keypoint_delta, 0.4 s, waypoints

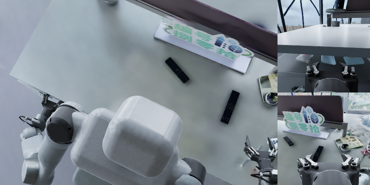R 498 1452 123, 5 57 82, 100 3 -8, 89. L -413 1750 395, 35 27 90, 93 -1 -36, 68. Camera 1671, 0 98 21, 100 0 0

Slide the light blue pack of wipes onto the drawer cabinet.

L471478422494532492493532489
